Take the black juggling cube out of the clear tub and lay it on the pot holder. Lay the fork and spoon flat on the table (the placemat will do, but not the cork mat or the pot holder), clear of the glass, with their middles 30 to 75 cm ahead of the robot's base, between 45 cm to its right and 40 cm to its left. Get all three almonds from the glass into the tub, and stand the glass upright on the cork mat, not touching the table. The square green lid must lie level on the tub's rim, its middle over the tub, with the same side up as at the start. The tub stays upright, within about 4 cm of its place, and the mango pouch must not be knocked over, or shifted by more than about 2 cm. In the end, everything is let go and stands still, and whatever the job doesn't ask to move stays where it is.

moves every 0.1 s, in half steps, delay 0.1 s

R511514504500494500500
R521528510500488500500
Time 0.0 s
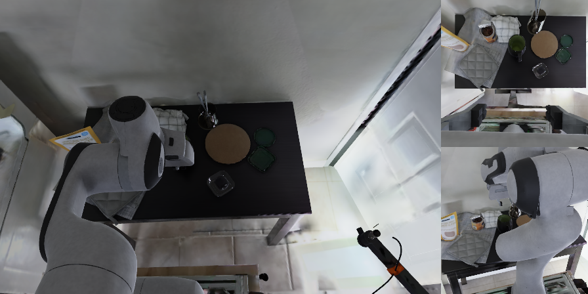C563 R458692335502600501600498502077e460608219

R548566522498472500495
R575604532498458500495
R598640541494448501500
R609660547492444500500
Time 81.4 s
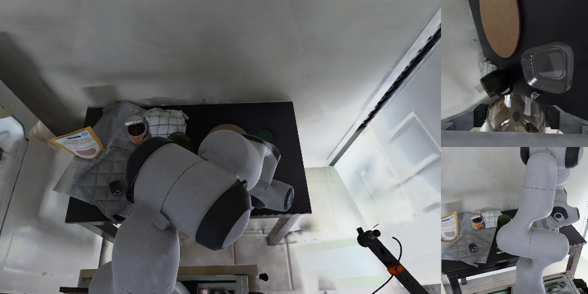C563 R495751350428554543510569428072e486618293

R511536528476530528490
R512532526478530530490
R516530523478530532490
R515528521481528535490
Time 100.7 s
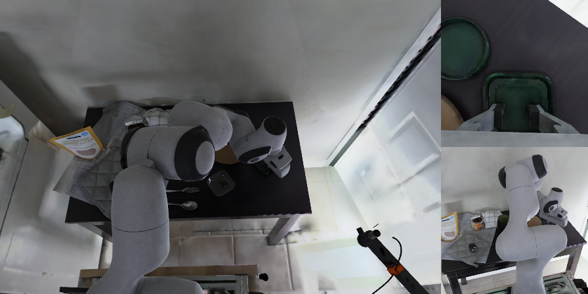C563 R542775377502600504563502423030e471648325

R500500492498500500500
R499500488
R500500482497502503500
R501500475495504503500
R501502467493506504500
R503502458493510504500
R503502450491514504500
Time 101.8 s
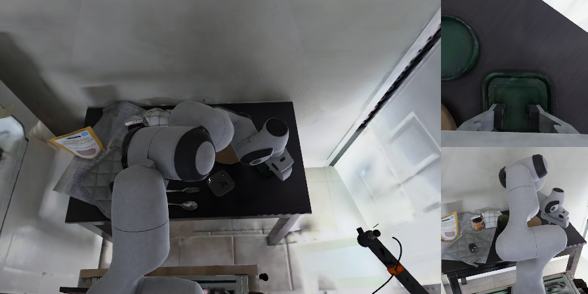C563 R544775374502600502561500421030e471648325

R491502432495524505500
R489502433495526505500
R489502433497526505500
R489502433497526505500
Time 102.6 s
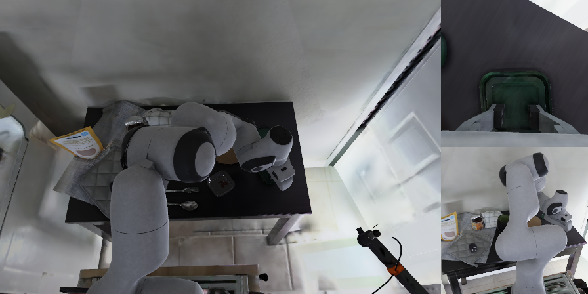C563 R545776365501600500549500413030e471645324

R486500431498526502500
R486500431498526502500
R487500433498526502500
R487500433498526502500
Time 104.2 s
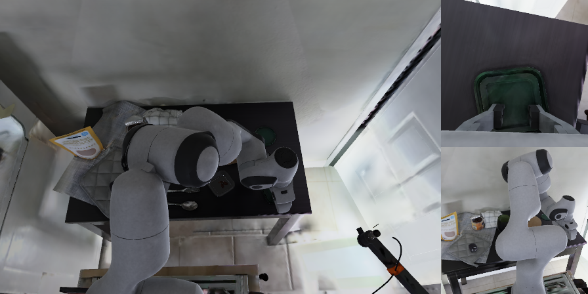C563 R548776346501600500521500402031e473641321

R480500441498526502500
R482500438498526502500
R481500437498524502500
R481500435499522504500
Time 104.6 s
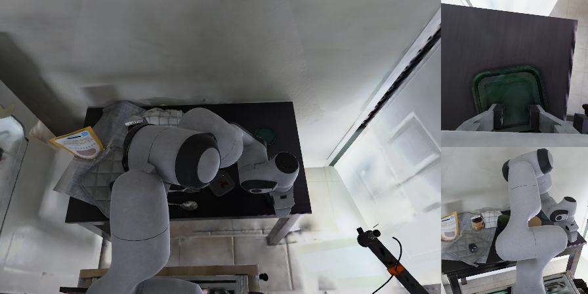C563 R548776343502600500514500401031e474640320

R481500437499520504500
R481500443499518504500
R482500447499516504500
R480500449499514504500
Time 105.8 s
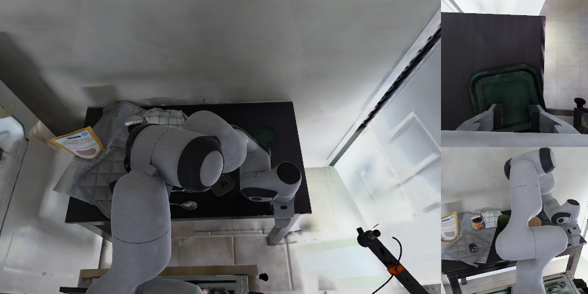C563 R549776335502600499506499400031e476638318

R478498468501504504500
R479498470501504504500
R479498470501504504500
R479498470501504504500
R479498470501504504500
R478498468501506504500
R478498466501508504500
R479498460501510504500
R478498456501512504500
R479496453501512504500
R479496453501512504500
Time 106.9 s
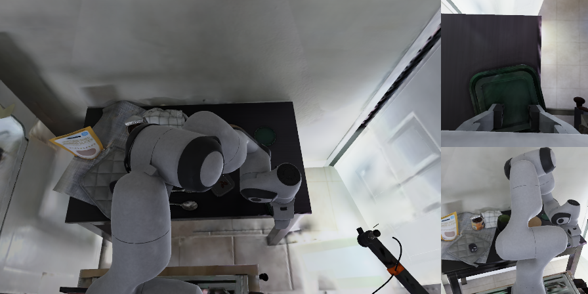C563 R549776333502600500504499400031e476638318

R478496456499512504500
R479496460501510504500
R477496464501510504500
R478496468501508504500
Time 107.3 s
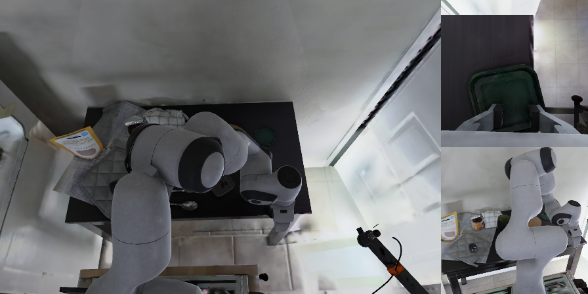C563 R549776331502600499502499400031e476638318

R479496470501508504500
R479496470501506504500
R479496472501506504500
R479496472501506504500
R479496472501506504500
R479496472501506504500
R479496470501506504500
R478496468501506504500
R477494462501506504500
R478494458501506504500
R478494456501506504500
R478494456501506506500
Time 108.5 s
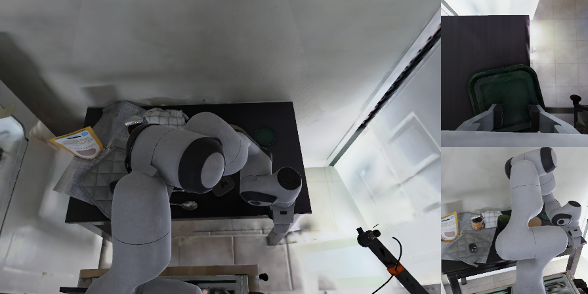C563 R549775330502600499501499400031e476637318

R479494460501506506500
R477494464501506506500
R476494468501506504500
R477494470501504504500
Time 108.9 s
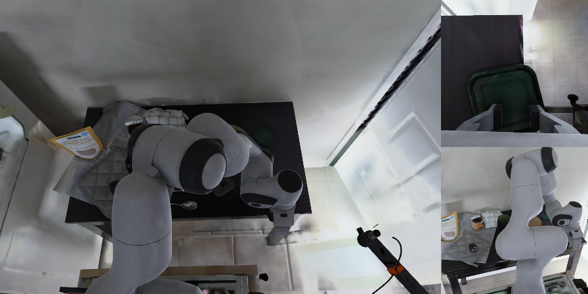C563 R549775328502600499500499400031e477637317

R477494472501504504500
R477494472501504504500
R477494472501504504500
R477494472501504504500
R477494472501504504500
R477494472501504504500
R477490472501504504500
R477486472501504504500
R477474472503504505500
R477462472505504505500
R481452471520500508512
R486442474537498510512
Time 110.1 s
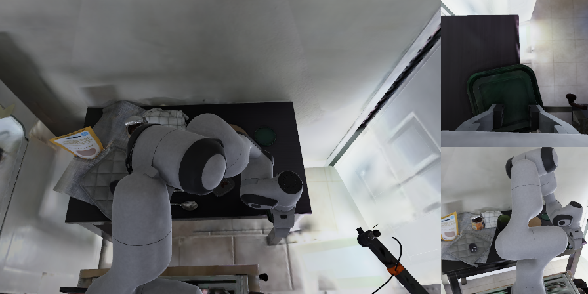C563 R549775326501600499500499400033e478636316

R493436477560494513522
R499434478575494516514
R501434479586492515525
R506434480589492514515
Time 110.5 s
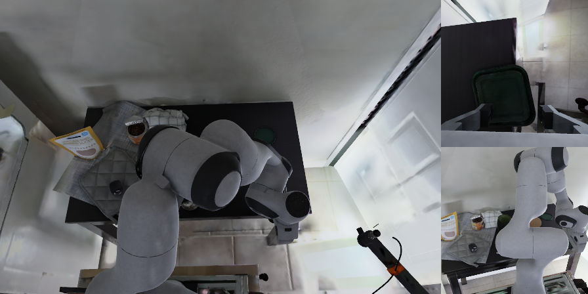C563 R549773323496598521505522402061e486631309

R502442483591492512515
R497452486589492511500
R491466490581494506500
R488478492573498504500
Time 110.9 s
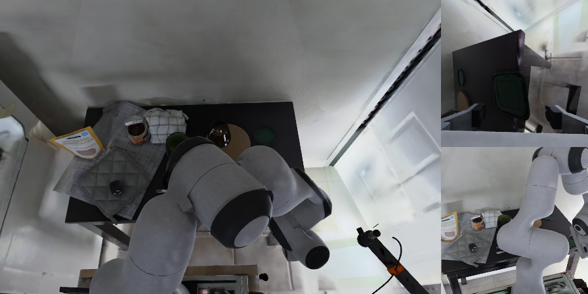C563 R552768319486579560508561421076e499627296

R489490496560500503500
R491500498550500503500
R495504503537500502500
R499502506527500500500
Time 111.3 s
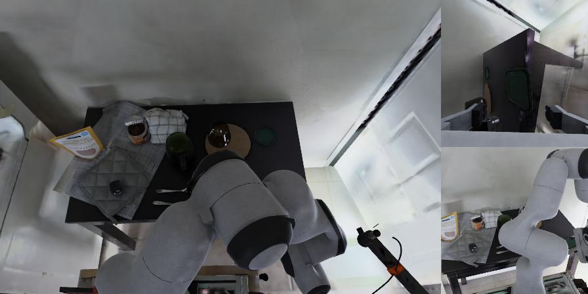C563 R550767317482557580507582443076e508629290

R505498511518502498500
R505494513512502497500
R505490513508504498500
R505488511508504498500
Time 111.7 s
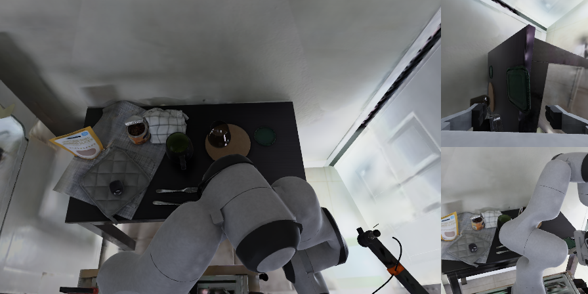C563 R550768317481552583508585449076e512633290

R504488509508504498500
R503490505506504499500
R500492502
R500494498
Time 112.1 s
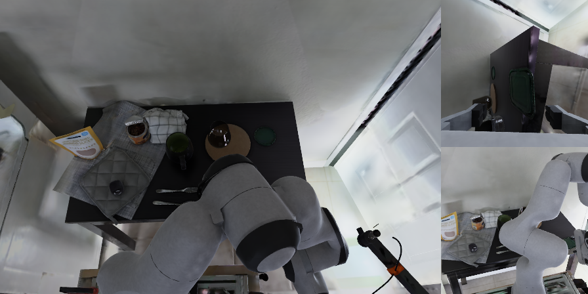C563 R551767318482550585508587451076e512633290

R497496497
R497496497
R497498497
R497498497
R497498497
R498498498
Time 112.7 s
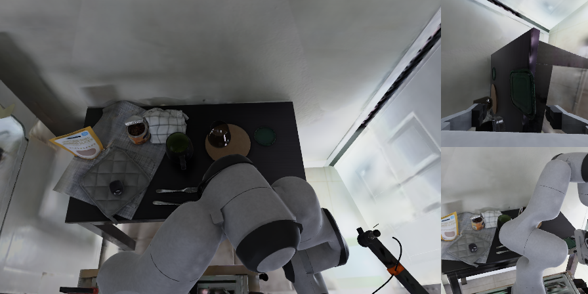C563 R551767318483549585507587451076e512633290

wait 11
R502500508500496500500
R503502514500494498500
R510508524500488498500
R514514534499484496500
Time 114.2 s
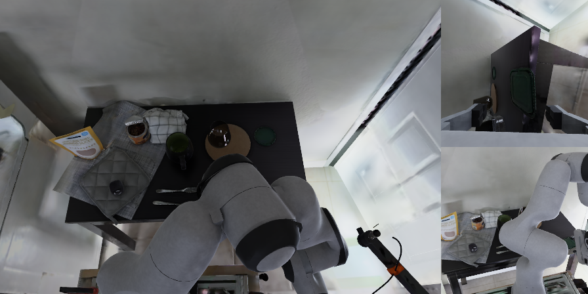C563 R550767319482549585508587452076e511633290

R515520538497484497500
R508530537498486498500
R501538531496488501500
R499546525494492501500
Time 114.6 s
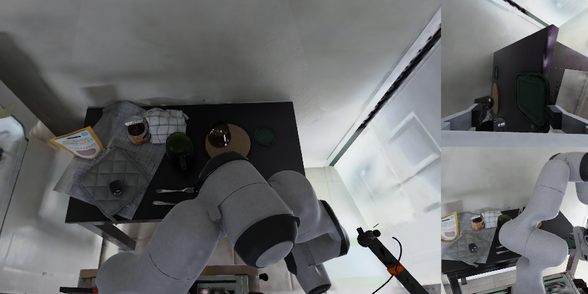C563 R552765324480548585513588454076e510633292

R500546518494494501500
R502546516494496501500
R505540513494496501500
R507538511494498501500
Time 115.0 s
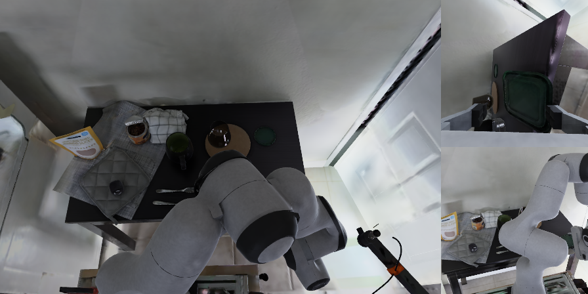C563 R550767327478548585513588454076e511634293

R508534508
R508532506
R508528506
R510526506
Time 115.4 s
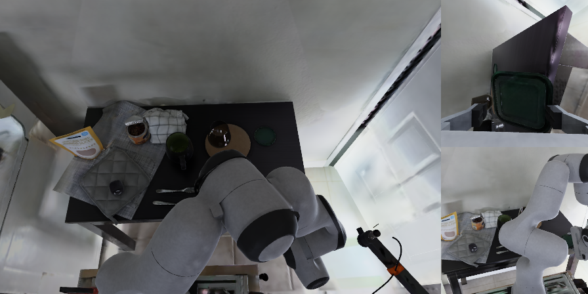C563 R550768327478548585513588454076e511635294

R508518506
R508510506
R508504506
R508496506
R510492506
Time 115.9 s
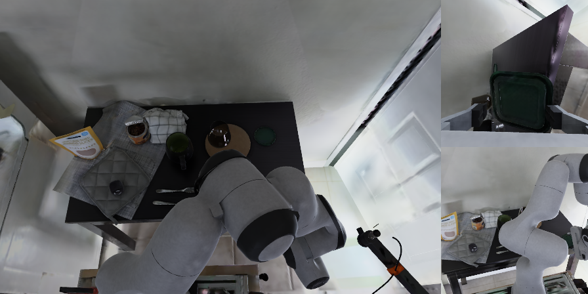C563 R550768328477548585513588454076e511635294

R509490504
R507492505
R506496501495500503500
R504500499495500503495
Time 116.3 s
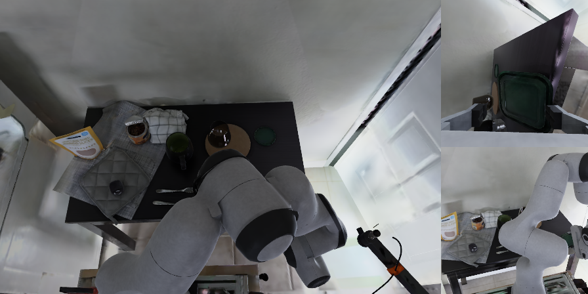C563 R551767328478548585514588454076e510634294

R504502499493500504495
R504502499493500504493
R502500500495500503493
R502498502497498503493
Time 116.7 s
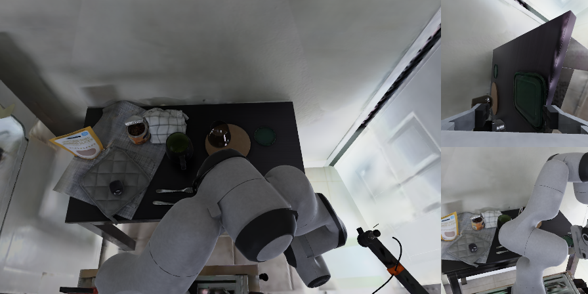C563 R551767328478549584514587453063e510634294

R502498500498498502493
R502500500498498502495
R502500500500498500495
R502502498500498500493
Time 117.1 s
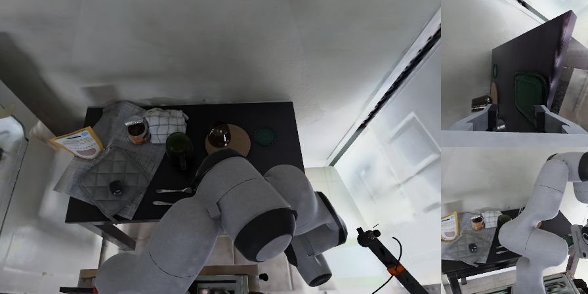C563 R551766328477550584513587452047e509634294

R500502498500500500493
R502502498500500500493
R502502498500500500493
R500502498500500500493
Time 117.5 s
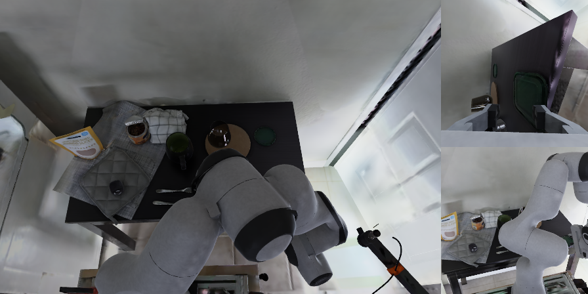C563 R551766328477550583513586452033e509634294

R500502498500500500493
R500502500500500500493
R500502500500500500493
R500502500500500500495
